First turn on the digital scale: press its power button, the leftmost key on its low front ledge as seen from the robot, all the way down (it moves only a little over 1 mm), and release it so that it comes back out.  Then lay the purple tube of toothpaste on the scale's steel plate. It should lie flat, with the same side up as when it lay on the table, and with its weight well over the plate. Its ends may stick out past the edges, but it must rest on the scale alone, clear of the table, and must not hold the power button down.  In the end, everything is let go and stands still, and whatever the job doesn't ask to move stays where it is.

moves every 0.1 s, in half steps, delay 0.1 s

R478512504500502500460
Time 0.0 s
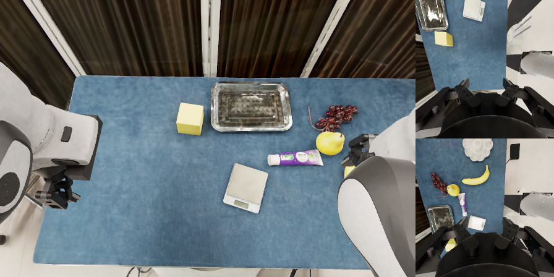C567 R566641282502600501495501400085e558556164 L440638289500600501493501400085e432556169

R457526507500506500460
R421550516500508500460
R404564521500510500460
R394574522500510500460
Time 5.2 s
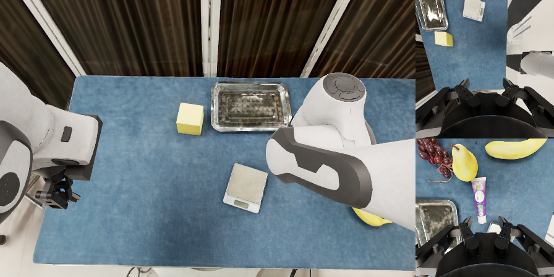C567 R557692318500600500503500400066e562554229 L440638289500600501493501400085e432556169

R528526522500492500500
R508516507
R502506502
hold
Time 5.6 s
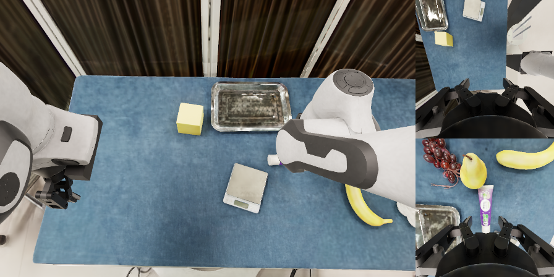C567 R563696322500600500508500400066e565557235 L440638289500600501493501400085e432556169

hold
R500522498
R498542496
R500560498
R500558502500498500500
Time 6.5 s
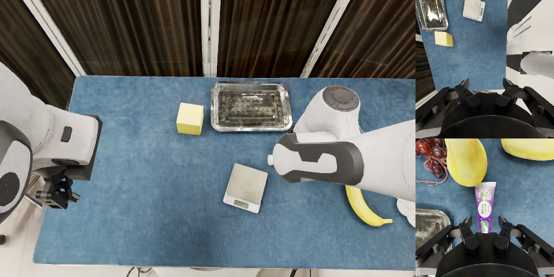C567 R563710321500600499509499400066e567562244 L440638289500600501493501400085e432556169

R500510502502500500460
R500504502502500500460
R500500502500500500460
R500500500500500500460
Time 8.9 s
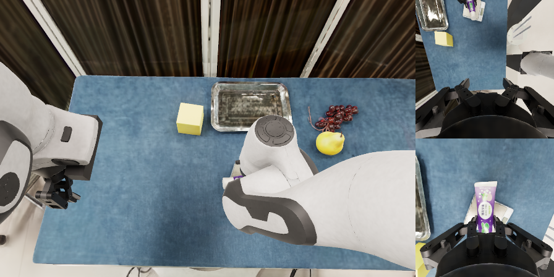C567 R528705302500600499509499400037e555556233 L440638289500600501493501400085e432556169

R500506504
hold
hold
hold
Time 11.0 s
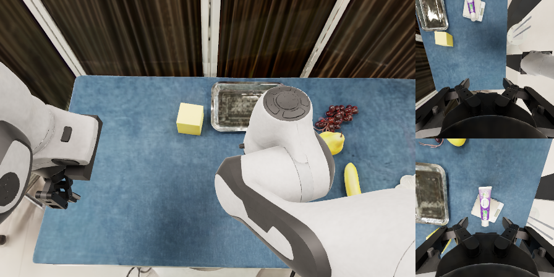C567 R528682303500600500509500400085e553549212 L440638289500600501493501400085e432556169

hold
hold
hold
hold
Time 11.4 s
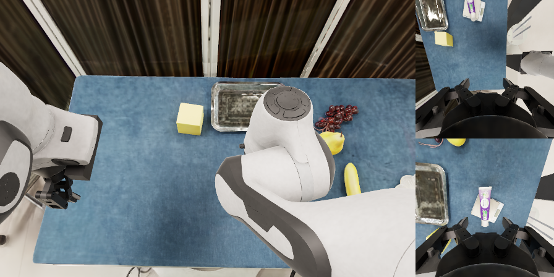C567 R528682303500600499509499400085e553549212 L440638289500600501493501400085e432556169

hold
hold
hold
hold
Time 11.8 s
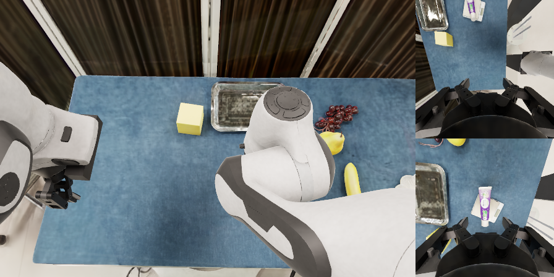C567 R528682303500600499509499400085e553549212 L440638289500600501493501400085e432556169

done
